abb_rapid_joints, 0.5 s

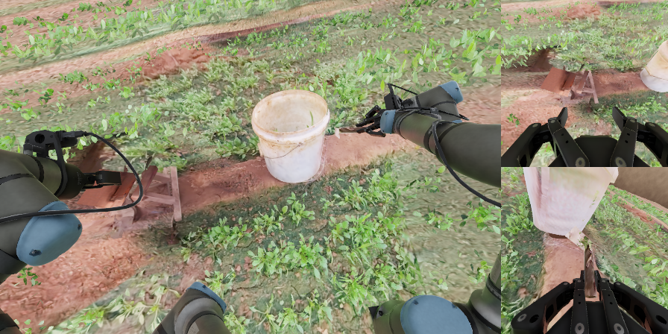R joints -105 -122 -93 -46 138 -97, 670 -435 144, 30 71 -63, 95 -17 26, 23. L joints -45 -54 -108 -86 71 41, 375 393 431, 51 1 -86, 1 -100 0, 87. Camera -6 8 909, 60 2 -80, -12 -99 -12
T_ROB_R: MoveAbsJ [-104.6,-122.3,-92.8,-45.7,138.5,-97.5], vmax, fine, tool0;
T_ROB_R: g_MoveTo 23.0;
T_ROB_L: MoveAbsJ [-45.1,-53.6,-108.4,-85.7,71.1,40.5], vmax, fine, tool0;
T_ROB_L: g_MoveTo 87.5;

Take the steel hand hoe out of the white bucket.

T_ROB_R: MoveAbsJ [-104.6,-123.8,-93.9,-43.2,138.5,-97.4], vmax, fine, tool0;
T_ROB_R: g_MoveTo 0.0;
